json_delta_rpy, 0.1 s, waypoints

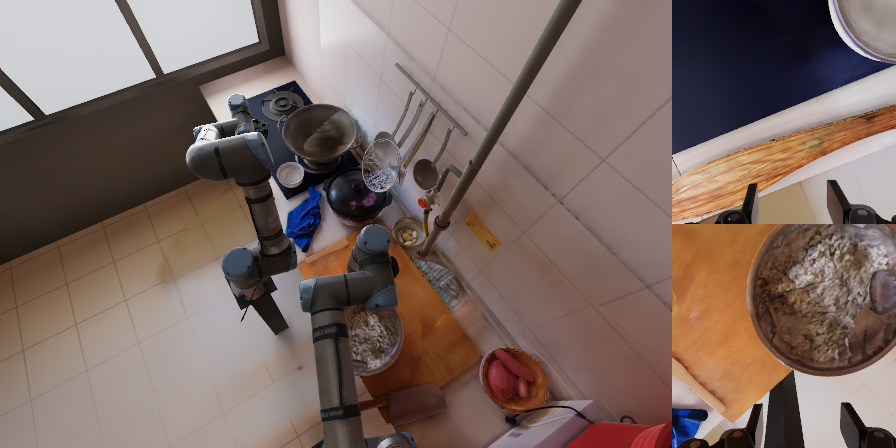R 287 54 381, -10 6 -99, -70 -71 3, 56. L 284 890 133, 0 -1 -100, -37 -93 1, 51. Camera 58 -215 1419, 25 40 -88, 85 -52 0

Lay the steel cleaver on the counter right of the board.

{"right": {"position": {"x": -0.2, "y": -0.2, "z": -0.1}, "rotation": {"roll": 0.0, "pitch": 0.3, "yaw": -0.4}}, "left": {"position": {"x": 2.3, "y": -23.0, "z": 15.0}, "rotation": {"roll": 0.5, "pitch": -0.1, "yaw": 11.5}, "grip": 0.56}}
